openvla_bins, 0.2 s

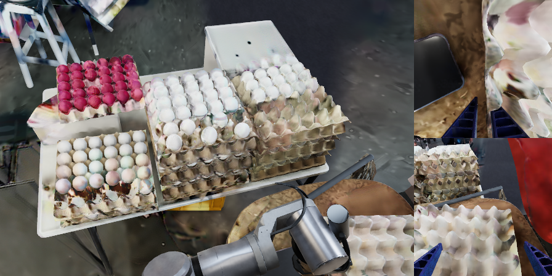R 521 311 658, -16 -59 79, 99 -6 15, 103. L 290 327 764, 37 52 77, 93 -24 -29, 17. Camera 953, 6 -59 -80

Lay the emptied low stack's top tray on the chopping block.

128 128 128 128 128 128 255 135 130 131 128 128 128 0
